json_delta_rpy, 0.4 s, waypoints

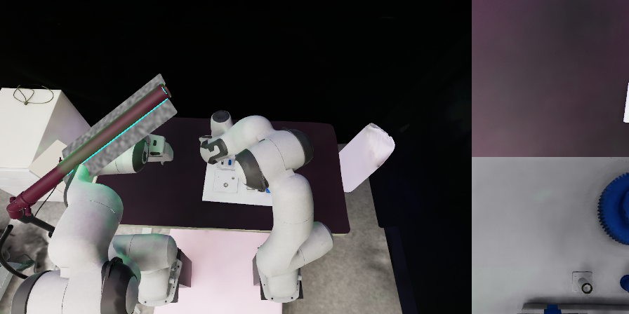R 502 -18 69, -1 0 -100, -7 -100 0, 8. L 331 256 299, 0 -2 -100, 1 -100 2, 78. Camera -139 -40 1236, 46 -3 -89, -3 -100 2

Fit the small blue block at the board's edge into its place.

{"right": {"position": {"x": -40.6, "y": 2.4, "z": -17.8}, "rotation": {"roll": -0.1, "pitch": -0.5, "yaw": -1.5}, "grip": 0.00}}
